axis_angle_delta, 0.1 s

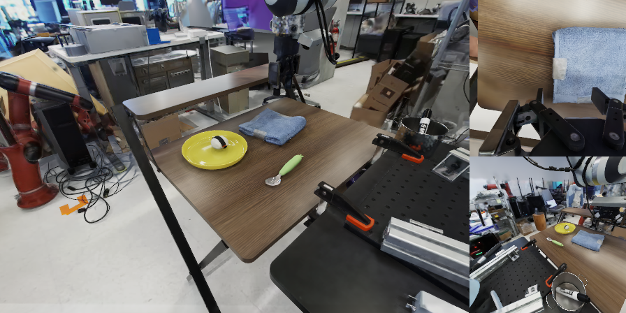R 675 -118 107, -1 0 -100, -22 97 1, 74. Camera 200 465 373, 64 -50 -58, -63 -77 -3

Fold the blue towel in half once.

position: 0.8 -0.4 -3.6; rotation: -0.39 -0.92 -0.02 0.2; gripper: 3.4
